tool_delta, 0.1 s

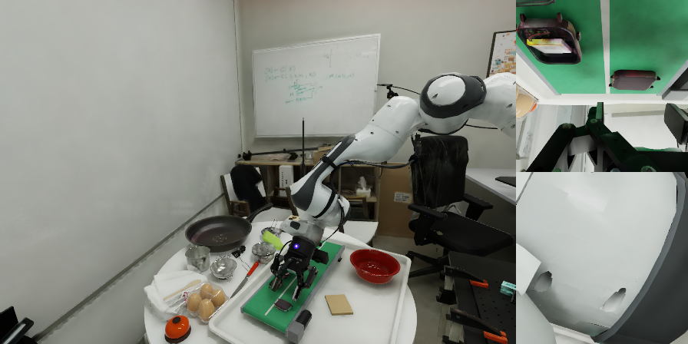R 54 516 630, -47 64 -61, 80 0 -61, 64. Camera 604, -1 24 97, 100 4 0

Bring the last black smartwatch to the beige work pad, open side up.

R500502500499501500501
